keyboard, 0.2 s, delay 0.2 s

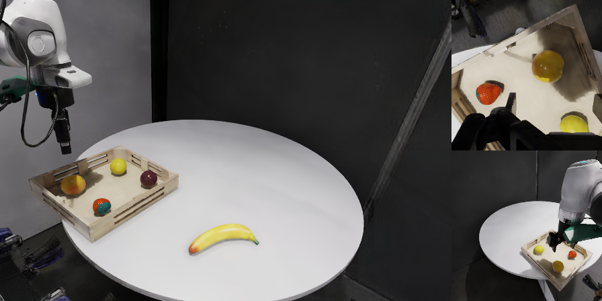R -381 371 640, 3 100 -1, -48 2 88, 80. Camera 532, 5 46 88, 99 -12 0

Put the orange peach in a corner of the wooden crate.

> r1
